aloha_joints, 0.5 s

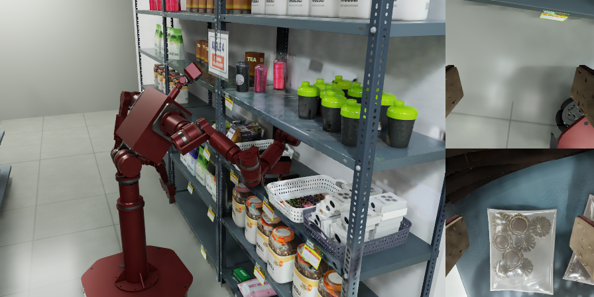R joints -27 15 86 -110 96 104 -41, 538 -491 30, 6 27 -96, 92 -38 -5, 71. L joints 63 89 -75 -78 8 53 -19, 383 405 -417, 23 0 -97, 1 -100 0, 74. Base. Head -30 56. Camera -479 -1849 814, 46 82 -34, 87 -49 0
[1.097, 1.561, -1.308, -1.356, 0.136, 0.919, -0.338, 1.00, -0.470, 0.259, 1.506, -1.912, 1.684, 1.808, -0.720, 0.95, 0.000, 0.000, 0.000, -0.523, 0.978]

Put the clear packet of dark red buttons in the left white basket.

[1.097, 1.561, -1.308, -1.356, 0.136, 0.919, -0.338, 1.00, -0.306, 0.426, 1.365, -1.973, 1.440, 1.977, -0.624, 0.55, 0.000, 0.000, 0.001, -0.522, 0.977]
